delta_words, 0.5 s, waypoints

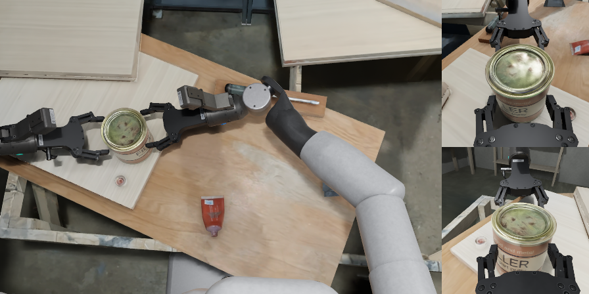R -166 928 332, -96 21 -17, -19 -8 98, 72. L -270 925 314, 89 42 20, 18 8 -98, 71. Camera 1044, 0 96 30, 100 0 0

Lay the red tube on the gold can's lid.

R right 55 up 3 away 14 tipaway 0 open 1 L left 19 up 38 near 10 tipaway 2 cw 3 tipleft 3 open 1
